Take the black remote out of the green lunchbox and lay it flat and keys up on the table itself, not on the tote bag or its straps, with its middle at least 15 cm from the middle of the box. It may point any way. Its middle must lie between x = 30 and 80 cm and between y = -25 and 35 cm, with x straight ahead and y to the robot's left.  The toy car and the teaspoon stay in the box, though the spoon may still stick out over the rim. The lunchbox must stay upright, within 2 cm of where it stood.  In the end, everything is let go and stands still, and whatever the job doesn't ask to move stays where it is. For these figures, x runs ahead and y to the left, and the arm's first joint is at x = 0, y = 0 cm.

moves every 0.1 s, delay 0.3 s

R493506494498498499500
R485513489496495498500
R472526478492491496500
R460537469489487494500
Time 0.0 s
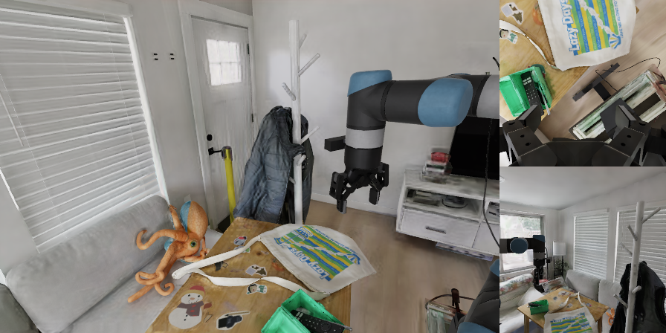C522 R560585374502600499594498533085

R451548460486484492493
R446556454484482491493
R446562450482481490480
R447567448482480490480
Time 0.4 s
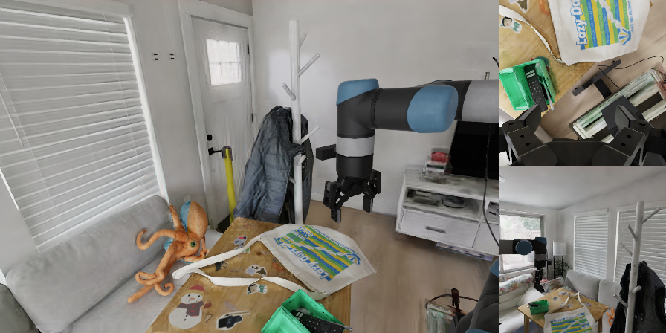C522 R552593368507599492591497542085

R453570449482480490477
R460572450482480490478
R472566457485483491488
R482560464487485493490
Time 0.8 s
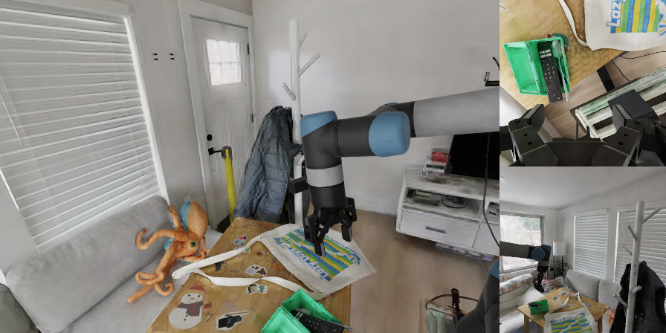C522 R540606358516597481584497555066

R491549473490489494500
R498540479492491495500
R502528486494494497500
R503518491496496498500
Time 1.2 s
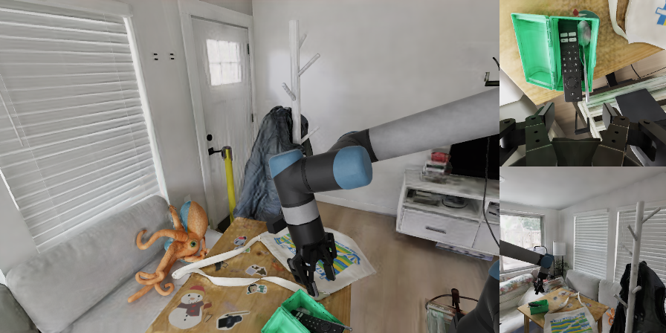C522 R533621348526593473575499566054

R503511494497498498500
R502507496
R502505497
R502503498
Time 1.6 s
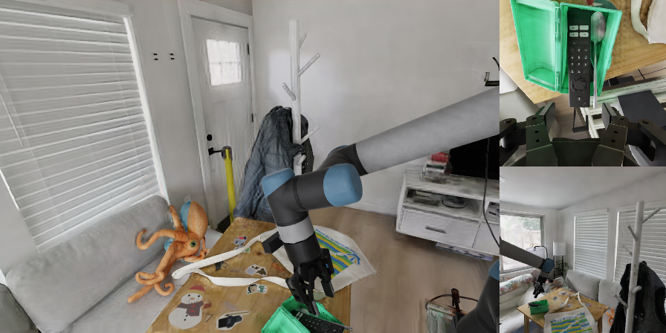C522 R533627345529591470572500570055

R502502498
R502501499
hold
hold
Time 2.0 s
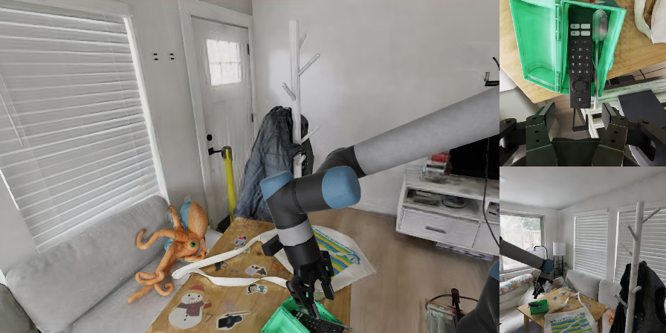C522 R534628345530590469571500570055

hold
hold
hold
R503511497502499499500
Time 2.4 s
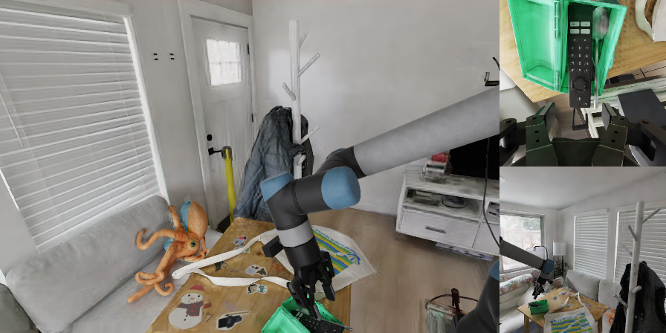C522 R534628344531590469571500570055

R507522493503498498500
R510531490503498498500
R512536489503498498500
R511533490502498499500
R510529491
R507523493
R506518495
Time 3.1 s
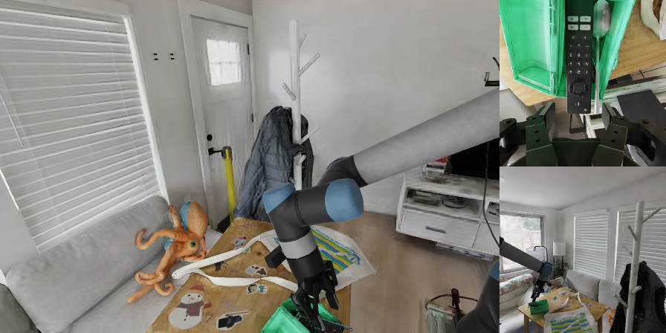C522 R537635342533590471570497571055

R503512497501500500460
R502507499501500500460
R501504500501500500460
hold
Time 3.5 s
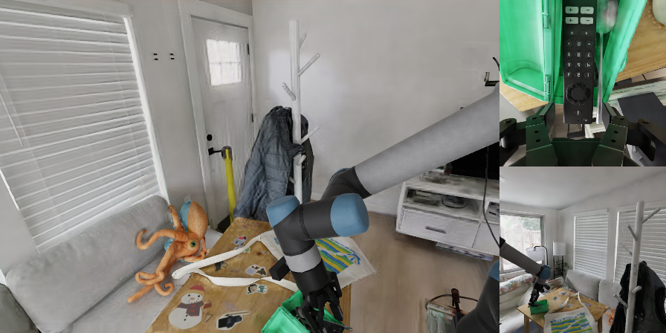C522 R539640340533590472569497572055

R500501500500500500460
R499499500500500500466
R499499500500500500466
R500493499501500500466
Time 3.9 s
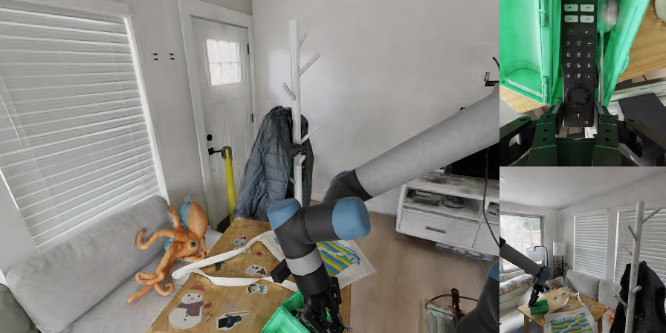C522 R539641340533590472569496572034

R501488499501500501490
R503478497505501505490
R503470496509501510490
R504461495514501517490
R504455494519501522490
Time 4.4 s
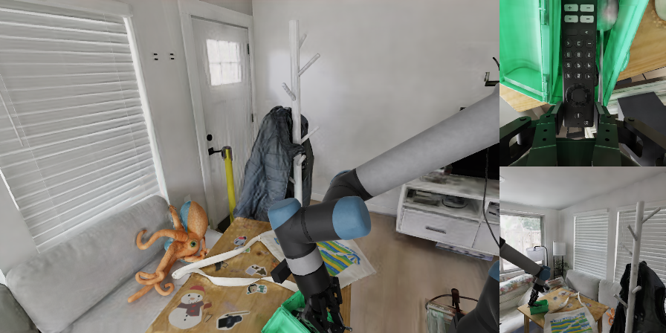C522 R539639340533591473569496572034

R491451499522501526490
R478448503525500529490
R456460512519500523490
R437472520514499517490
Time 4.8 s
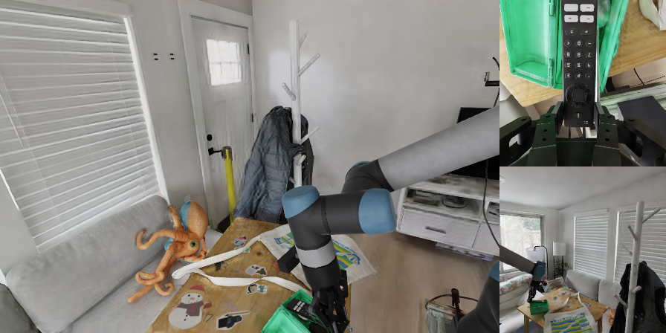C522 R540631338520597483570498571034

R424488526508499510490
R415500530504499505490
R411511532502499503490
R410519533
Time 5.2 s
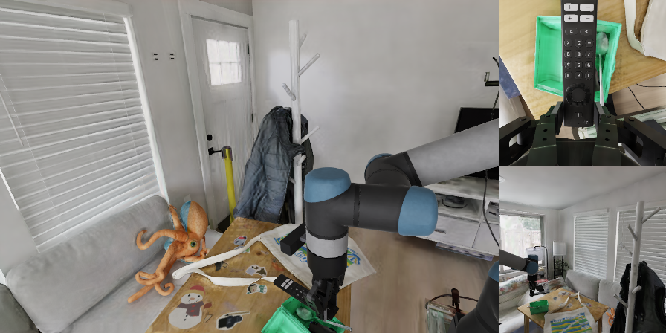C522 R530622341503600498570500571034

R413528532
R417535531501499501490
R428543527
R439549523
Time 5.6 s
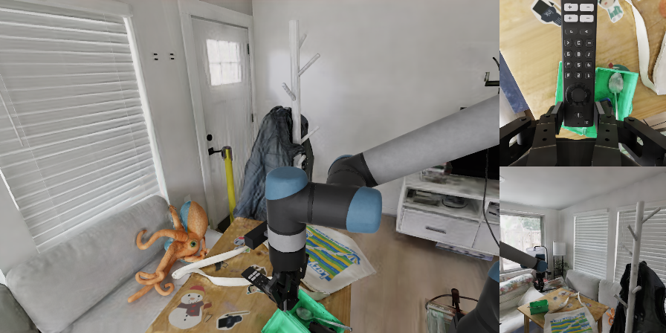C522 R509625349501600499570500572034

R455551517
R468552512
R479545508
R487539505
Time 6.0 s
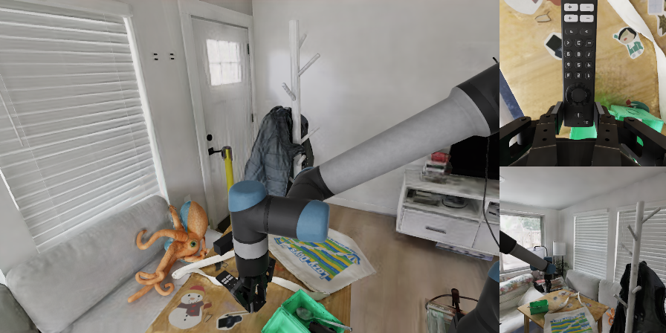C522 R492638355501600500569500572034

R492527503
R495517502
R497509501
R498504501
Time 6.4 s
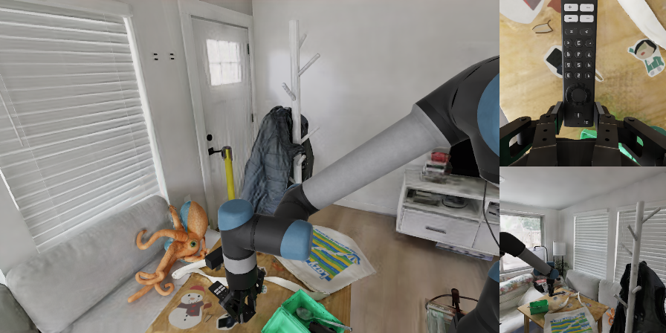C522 R488647356501600500569500572034

hold
hold
hold
hold
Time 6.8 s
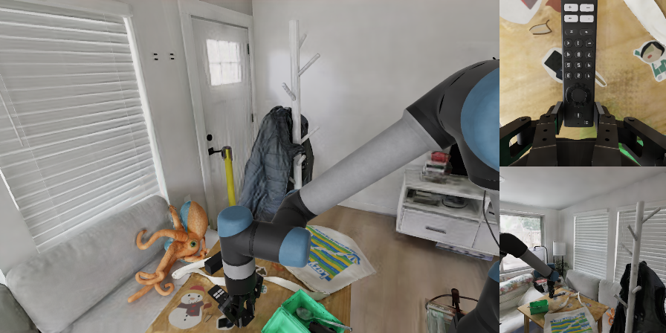C522 R487649356500600500569500572034

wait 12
R500507500
R500514500
R500517500
R501521499
R502520499
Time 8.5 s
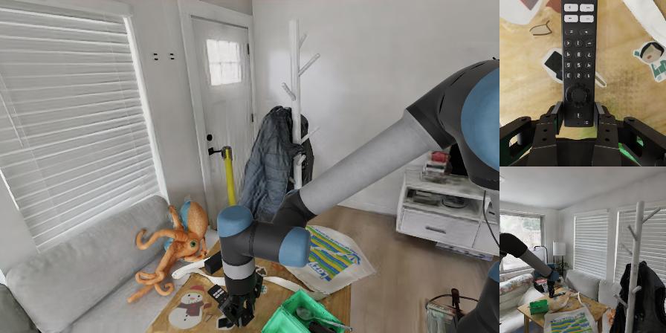C522 R487649356500600500569500572034

R502518499
R502514499
R502511499
R503508499
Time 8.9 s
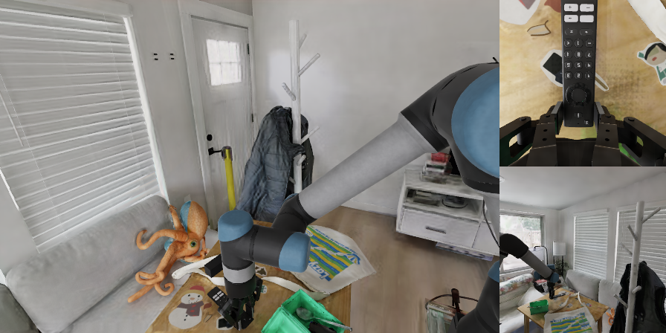C522 R487653357499600500569500572034

R503507499
R503506499
R502504499
R501502499
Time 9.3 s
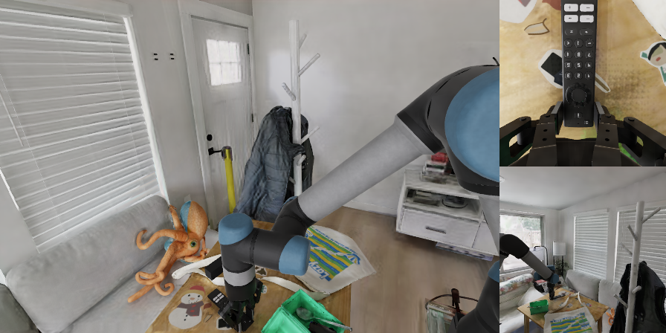C522 R487655357500600500569500572034

hold
hold
R500499500500499500519
R500498500500499500519
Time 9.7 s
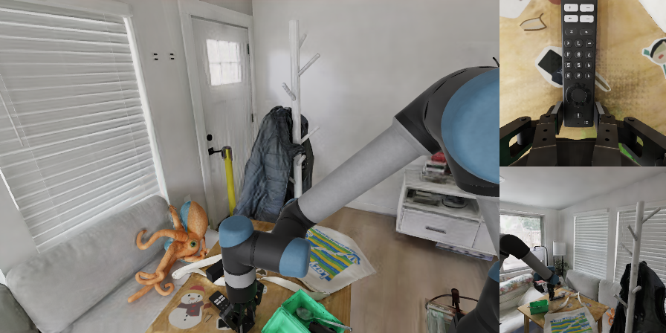C522 R487656356500600500569500572034

R500497500500499500519
R500497500500500500519
R499485500500500500524
R499472500500500501510
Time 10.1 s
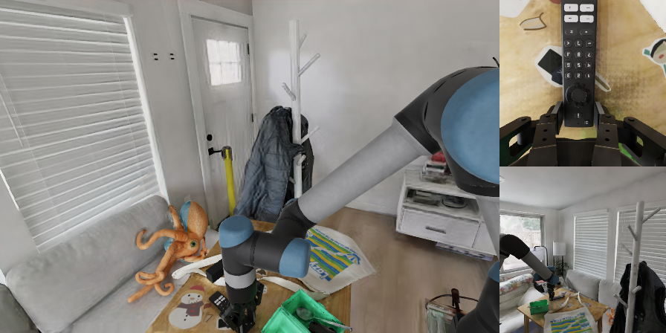C522 R487656356500600500569500573039

R498451500500500501532
R498433501500500501532
R498427501500500501523
R499426501501500501522
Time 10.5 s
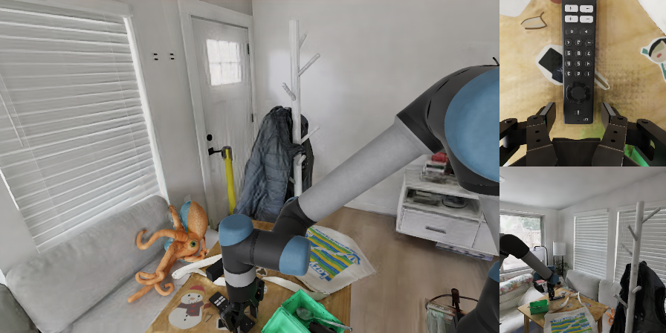C522 R488653356501600500569500573062

R499443501501500501509
R499460501
R499475501
R499485501
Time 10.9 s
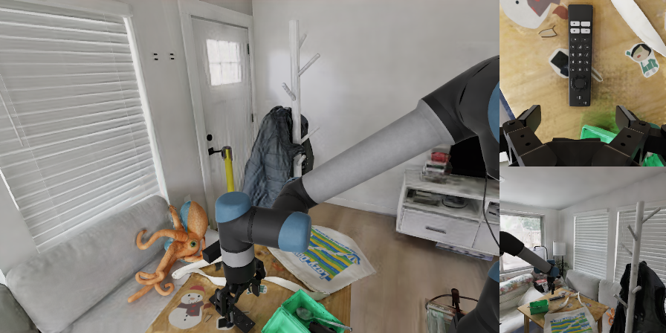C522 R488637356501600500569500573085

R499491501
R499494501
R499497501
hold
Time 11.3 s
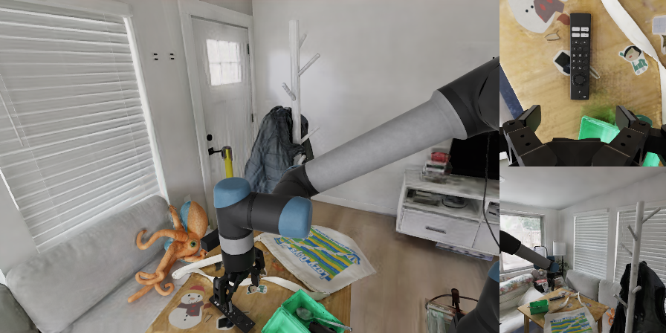C522 R488631356500600500569500573085

hold
hold
R500502500
R500502500
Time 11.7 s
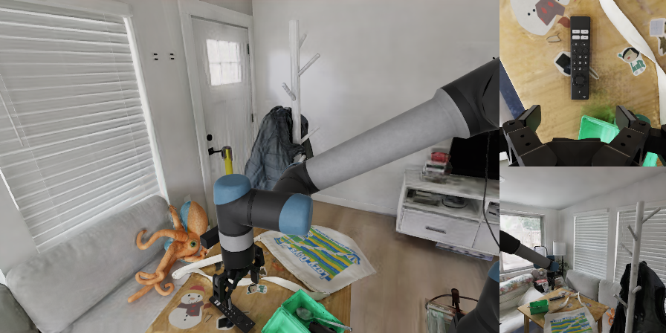C522 R487630356500600501569500573085

R500502500
R500502500
R501502500
R501502499
R501502499
R501502499
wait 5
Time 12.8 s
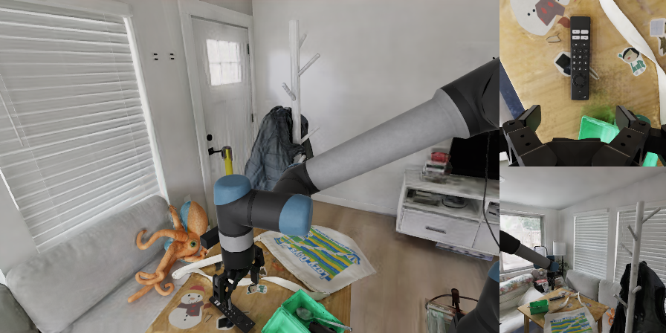C522 R487630356500600501569500573085

hold
hold
hold
hold
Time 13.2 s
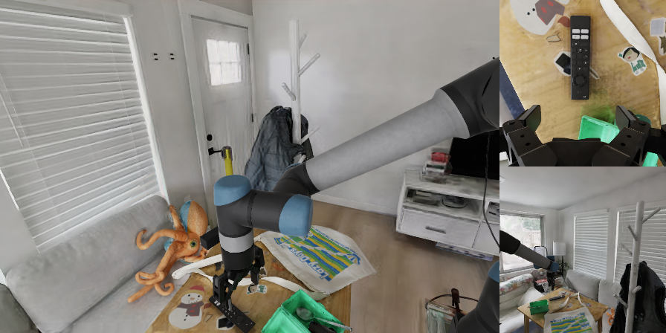C522 R487630356500600501569500573085

done
